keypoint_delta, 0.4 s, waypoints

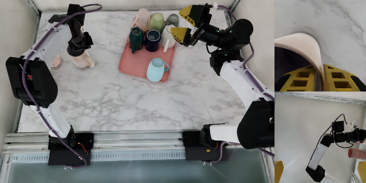R 135 459 399, -93 -12 34, -7 99 16, 93. L -255 709 461, -7 97 25, 93 -2 36, 7. Camera 810, 0 95 32, 100 0 0

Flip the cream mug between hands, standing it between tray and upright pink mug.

R500499500500499498500499501 L499501500493500498505499503
